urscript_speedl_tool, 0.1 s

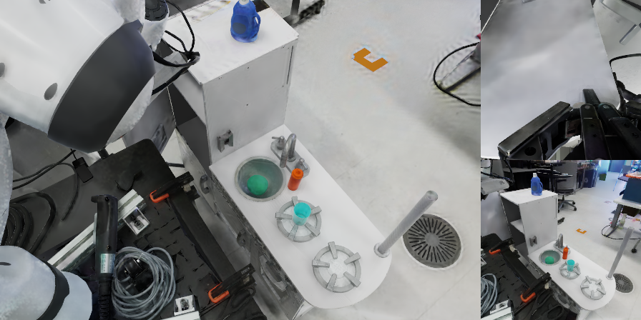R -292 720 649, -42 87 27, -53 0 -85, 0. Camera 1113, 0 86 52, 100 0 0

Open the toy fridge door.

speedl(in_tool([0.000, 0.000, 0.000, 0.00, 0.00, 0.00]), a=5)
rq_move(255)
